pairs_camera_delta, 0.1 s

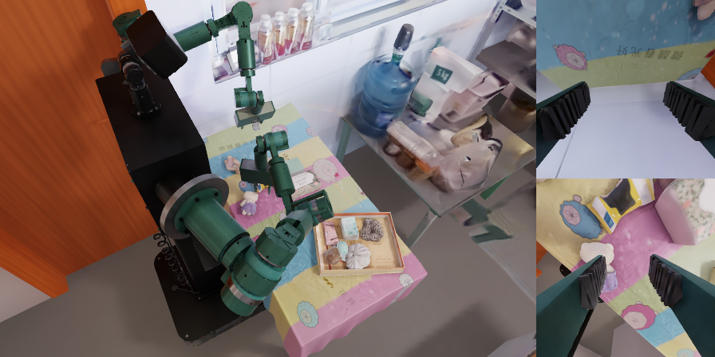R -20 41 1358, 2 51 86, 98 15 -11, 45. L -73 -236 1484, -15 14 98, -94 30 -19, 79. Camera 1230, 0 -58 -81

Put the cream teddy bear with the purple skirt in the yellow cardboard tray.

R: position x=-45 y=-13 z=-3 rotation rx=+1.5 ry=+0.7 rz=+1.2 grip=+1 | L: position x=+0 y=+0 z=+0 grip=+1
